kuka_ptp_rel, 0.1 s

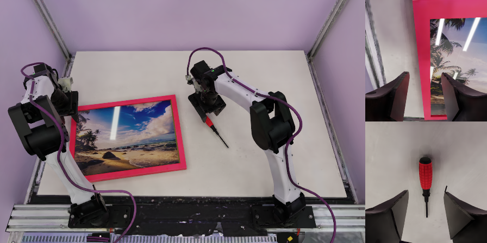R joints 32 127 105 -57 1 1, 376 -75 59, 17 8 -98, 52 -85 2, 53. L joints 24 117 89 -52 4 17, 361 470 63, 19 1 -98, 12 -99 1, 50. Camera -178 16 968, 50 1 -86, 0 -100 -1

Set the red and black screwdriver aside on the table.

R: PTP_REL {A1 -0.02, A2 -0.07, A3 -0.07, A4 -0.02, A5 -0.01, A6 -0.02}
R: GRIP(51.9)
L: GRIP(49.7)
